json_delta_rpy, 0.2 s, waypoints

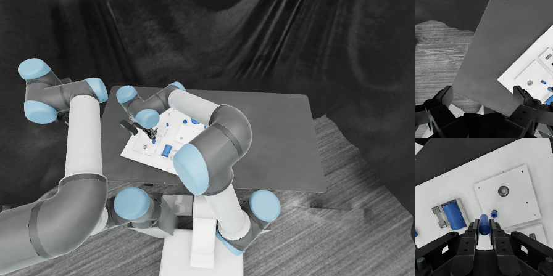R 342 246 101, -11 -14 -98, 61 77 -18, 15. L 320 500 274, 0 0 -100, 42 -91 0, 85. Camera -164 -27 1056, 46 0 -89, 2 -100 1

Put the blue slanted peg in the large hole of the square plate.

{"right": {"position": {"x": -16.6, "y": 54.5, "z": -19.6}, "rotation": {"roll": -3.0, "pitch": 2.4, "yaw": 6.0}, "grip": 0.00}, "left": {"position": {"x": 0.1, "y": 0.2, "z": 0.1}, "rotation": {"roll": 0.0, "pitch": 0.0, "yaw": 0.1}}}
